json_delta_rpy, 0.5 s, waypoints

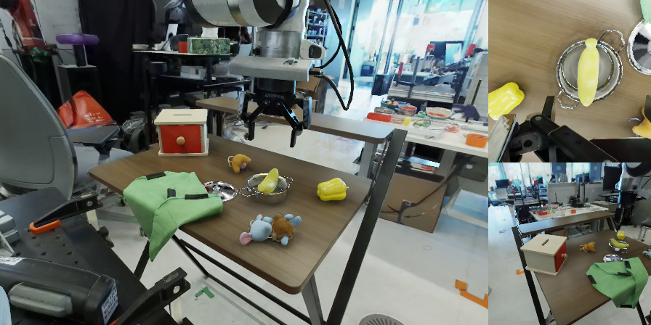R 676 9 128, 0 1 -100, -41 91 1, 88. Camera 236 -346 325, 65 65 -40, 71 -70 3

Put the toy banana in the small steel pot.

{"done": true}
